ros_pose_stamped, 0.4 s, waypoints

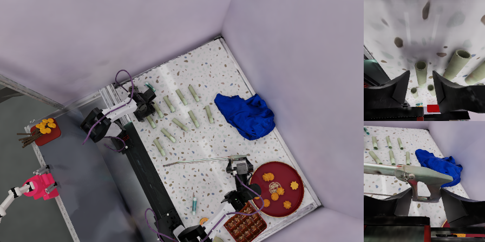R 461 -153 187, 46 86 -24, 88 -41 22, 72. L 189 307 19, -1 0 -100, 100 0 -1, 58. Camera 219 -13 1434, 9 13 -99, 84 -54 0
right_pose: {position: {x: 0.4613, y: -0.1532, z: 0.1872}, orientation: {x: -0.625, y: -0.477, z: -0.562, w: 0.256}}
right_gripper: {position: 0.0716}
left_pose: {position: {x: 0.1893, y: 0.3069, z: 0.0191}, orientation: {x: -0.707, y: -0.708, z: 0.002, w: 0.003}}
left_gripper: {position: 0.0581}

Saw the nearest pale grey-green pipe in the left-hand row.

right_pose: {position: {x: 0.4667, y: -0.1448, z: 0.1932}, orientation: {x: -0.582, y: -0.475, z: -0.593, w: 0.290}}
right_gripper: {position: 0.0304}
left_pose: {position: {x: 0.1898, y: 0.3071, z: 0.0195}, orientation: {x: -0.707, y: -0.707, z: -0.004, w: -0.002}}
left_gripper: {position: 0.0584}
